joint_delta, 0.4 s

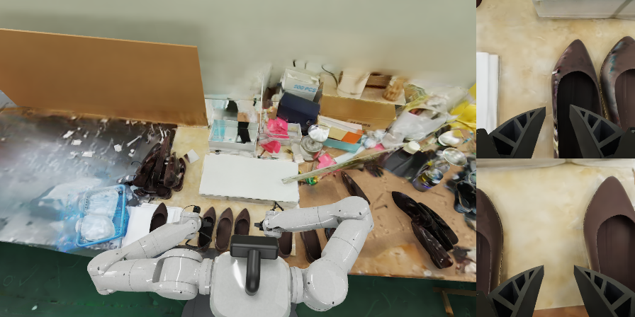R joints -8 -53 -36 -120 146 -13 -62, 285 -99 97, 21 -2 -98, -10 -99 0, 34. L joints 96 -21 -57 -128 -103 32 57, 294 253 104, 34 -1 -94, -3 -100 0, 36. Camera -88 36 1347, 53 3 -84, 8 -100 1

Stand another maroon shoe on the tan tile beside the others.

R510533486485489508509501 L509512497489513484494508
